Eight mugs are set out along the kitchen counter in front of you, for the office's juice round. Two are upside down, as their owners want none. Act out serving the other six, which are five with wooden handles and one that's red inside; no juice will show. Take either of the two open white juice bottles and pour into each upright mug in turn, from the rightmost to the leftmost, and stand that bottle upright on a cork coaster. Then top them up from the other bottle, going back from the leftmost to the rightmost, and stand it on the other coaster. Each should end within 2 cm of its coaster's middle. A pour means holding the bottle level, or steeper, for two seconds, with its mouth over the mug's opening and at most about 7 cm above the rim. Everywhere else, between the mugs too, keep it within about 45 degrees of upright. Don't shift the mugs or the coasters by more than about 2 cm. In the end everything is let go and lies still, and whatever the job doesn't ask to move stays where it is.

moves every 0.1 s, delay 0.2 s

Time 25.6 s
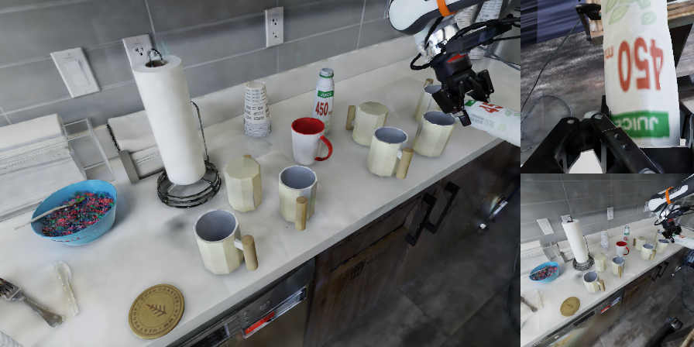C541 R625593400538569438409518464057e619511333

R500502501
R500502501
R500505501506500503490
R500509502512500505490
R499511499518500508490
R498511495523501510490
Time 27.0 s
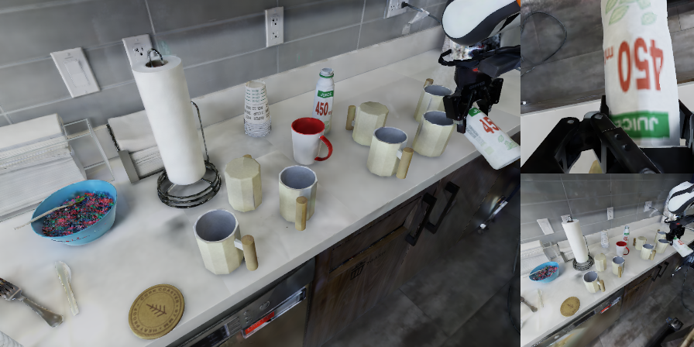C541 R626600403523596482407517469057e627491305

R492497498526504514490
R492490499526503514490
R485486496522496513490
R479485492518489512490
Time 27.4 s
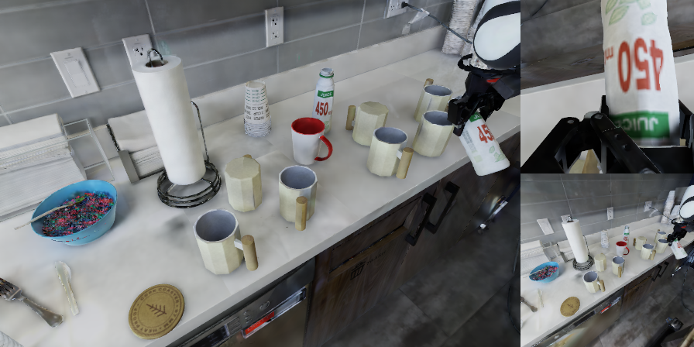C541 R625602404514599505405515472057e630487293

R472487489513482510490
R468490490509478508490
R465493491506475506490
R464495493504474504490
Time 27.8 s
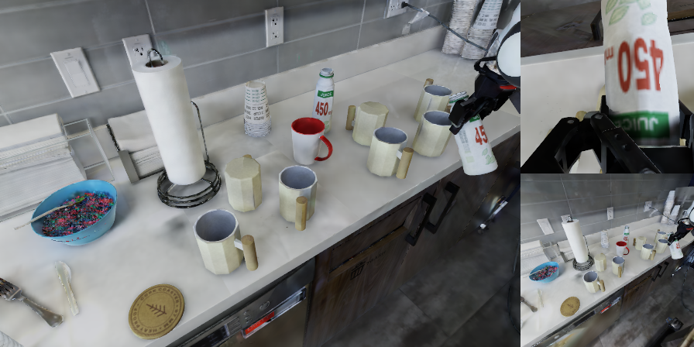C541 R619599403500596527407510464057e632485281

R464496495502473502490
R464496496501473501490
R464497497499473500490
R465498496498473499490
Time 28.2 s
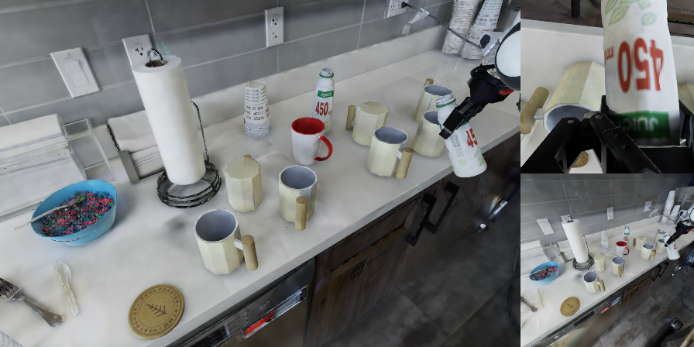C541 R609599399491595529421510440057e634485278

R468501496494475495490
R472503497492478491490
R482505501489485485490
R492508506488491479490
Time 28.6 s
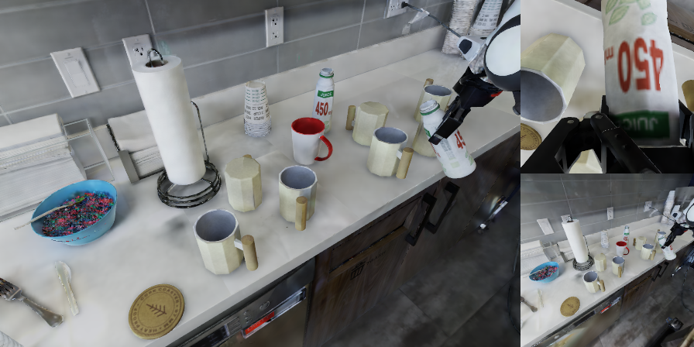C541 R600599396487596525440512421057e633485278

R499506509487497476490
R502503511488501474490
R502498512488503474490
R501494513488504473490
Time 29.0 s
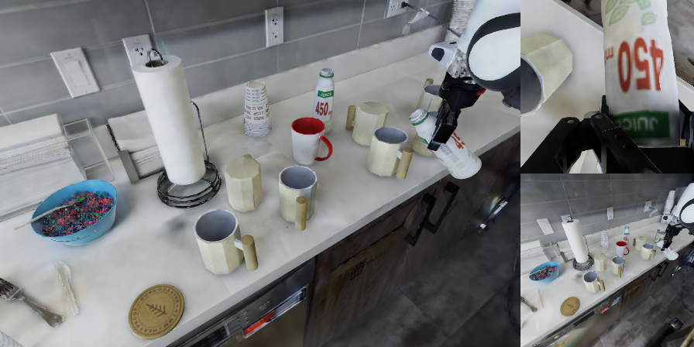C541 R598601393500599516453514413057e631485281

R499491513489504473490
R497490514489504472490
R495490514489504472490
R494490514489504472490
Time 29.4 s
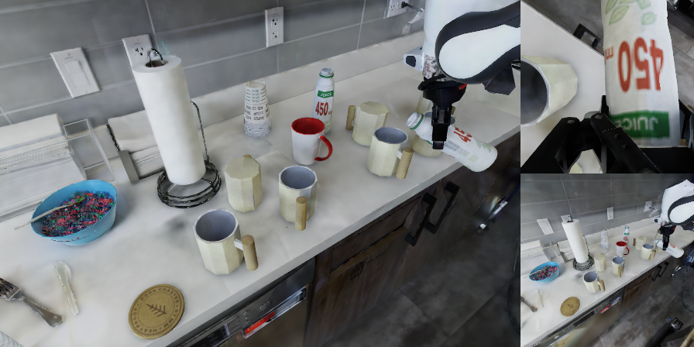C541 R601600392526596505457516411057e626486289

R493489514490504472490
R492488514490504472490
R491488514491504475490
R490489513492504478490
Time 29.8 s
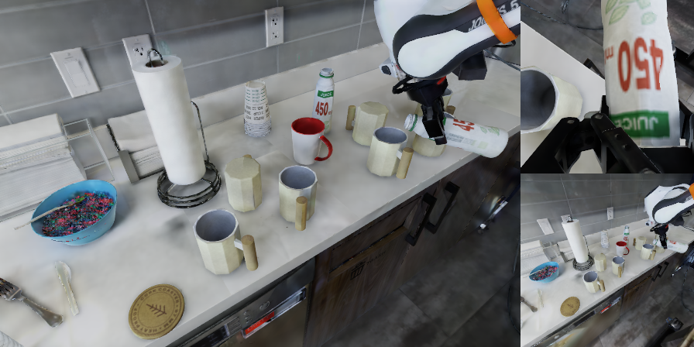C541 R602596392553584494463517409057e618490300

R491493512495504484490
R491496511498504490490
R492497509499504494490
R494496507500504496490
